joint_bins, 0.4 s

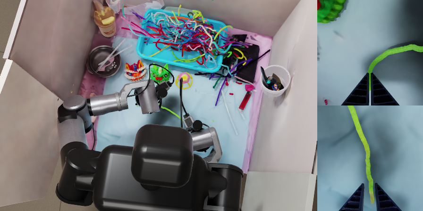R joints 12 -11 26 -133 3 106 -100, 167 -174 19, 10 -1 -100, 53 -84 6, 20. L joints -50 28 -62 -96 40 91 69, 315 74 17, 11 5 -99, -78 -62 -12, 5. Camera 43 -17 1706, 15 2 -99, 10 -99 0

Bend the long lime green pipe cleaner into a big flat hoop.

129 129 128 127 130 128 127 43 128 128 128 128 128 128 128 0
